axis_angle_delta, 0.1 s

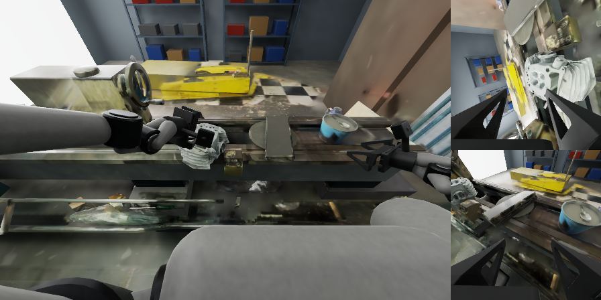R 435 -400 139, 79 45 -42, 50 -87 0, 86. L 467 151 206, 71 -41 -57, -49 29 -82, 70. Base. Camera 64 59 518, 70 0 -72, 0 -100 0

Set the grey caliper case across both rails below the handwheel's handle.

right position: 0.0 0.0 0.0; rotation: -0.74 -0.60 0.31 0.1; gripper: 8.6
left position: 0.0 0.0 0.0; gripper: 7.0
base: -1.0 0.1 0.0
